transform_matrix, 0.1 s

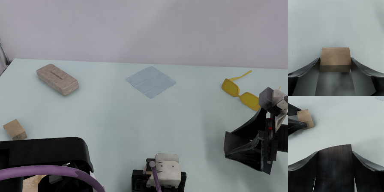R 337 -190 96, 33 90 -27, 94 -34 -1, 61. L 281 -13 34, 99 2 -13, 2 -100 -1, 56. Camera -34 7 565, 75 3 -67, 5 -100 1
right matrix: 0.100 0.939 0.329 0.337 0.253 -0.344 0.904 -0.190 0.962 -0.007 -0.272 0.096; gripper: 0.061
left matrix: 0.129 0.017 0.991 0.281 -0.005 -1.000 0.017 -0.013 0.992 -0.008 -0.129 0.034; gripper: 0.056

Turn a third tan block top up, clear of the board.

right matrix: 0.099 0.940 0.327 0.337 0.251 -0.342 0.906 -0.190 0.963 -0.007 -0.270 0.096; gripper: 0.043
left matrix: 0.129 0.017 0.992 0.281 -0.006 -1.000 0.018 -0.013 0.992 -0.008 -0.129 0.034; gripper: 0.015
